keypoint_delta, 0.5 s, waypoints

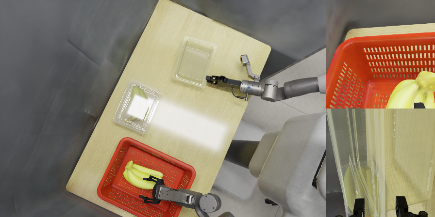R 209 1035 253, -94 25 25, 24 97 -7, 31. L -65 934 -194, -89 43 12, 21 17 96, 57. Camera 1104, 1 99 12, 100 -1 0

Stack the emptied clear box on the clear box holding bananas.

R495522501504492500484434506 L500500500501501504499499496
